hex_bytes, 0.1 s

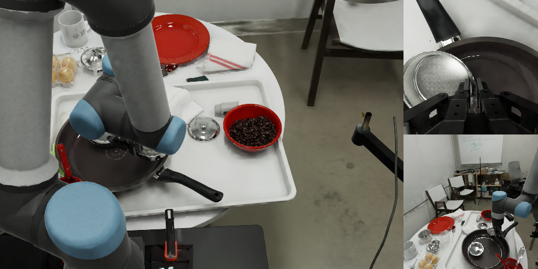R -166 968 746, 0 100 0, -83 0 -56, 7. Camera 1084, 0 77 63, 100 0 0

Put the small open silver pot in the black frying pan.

7B78AB82F800800800FFF
